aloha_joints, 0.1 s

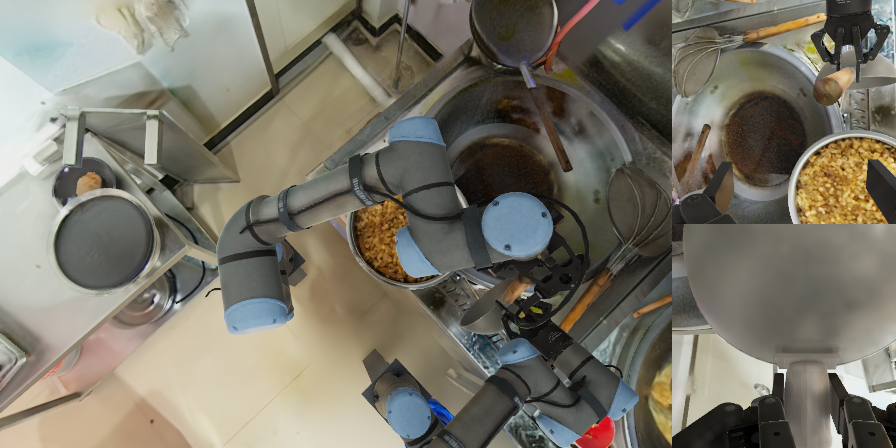R joints -96 -75 -121 -74 148 90, 375 -244 336, 9 84 -53, -99 11 0, 30. L joints -122 -94 -48 -100 87 60, 386 -120 638, 35 -29 -89, -93 2 -37, 87. Camera 60 48 1380, 13 14 -98, 73 -69 0
[-2.135, -1.648, -0.844, -1.753, 1.513, 1.056, 1.00, -1.675, -1.308, -2.106, -1.285, 2.579, 1.575, 0.34]

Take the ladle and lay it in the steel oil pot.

[-2.144, -1.668, -0.811, -1.771, 1.517, 1.068, 1.00, -1.662, -1.291, -2.118, -1.245, 2.577, 1.619, 0.00]
